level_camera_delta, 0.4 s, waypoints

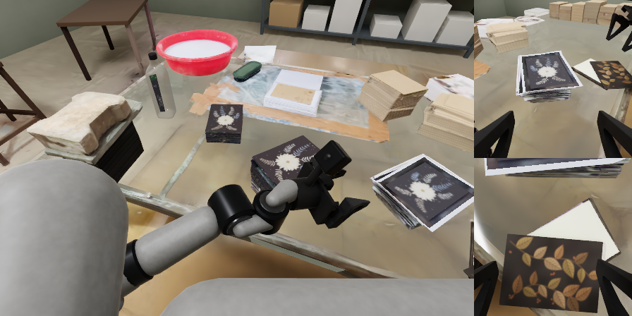R 583 421 171, -22 84 49, 92 1 40, 88. L 222 368 279, 96 17 24, 24 0 -97, 74. Base. Camera 561, 0 71 70, 100 0 0

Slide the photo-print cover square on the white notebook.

R500500500500500500501 L500500500500500500501 B489484478
